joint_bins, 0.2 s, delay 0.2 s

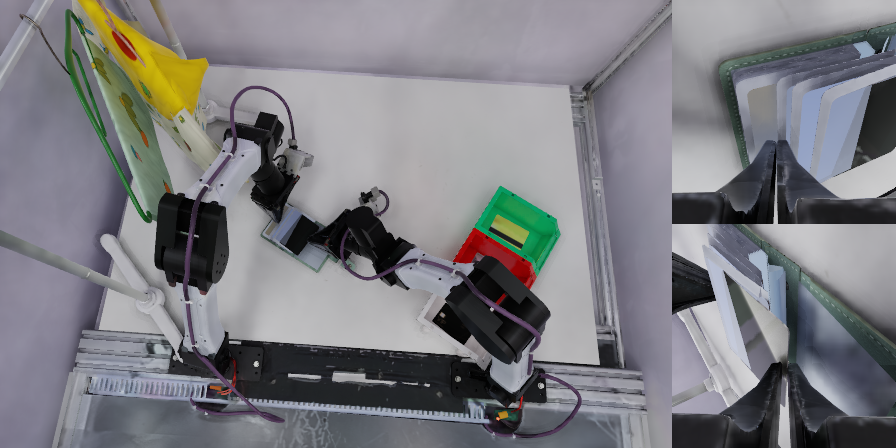R joints 49 117 57 23 -9 83, 284 117 27, 40 71 -58, -29 -50 -81, 4. L joints -10 123 92 -66 17 20, 331 205 28, -17 -27 -95, -46 -83 32, 0. Camera 44 49 966, 28 2 -96, 7 -100 0

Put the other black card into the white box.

128 128 128 128 128 128 0 128 128 128 128 128 128 0
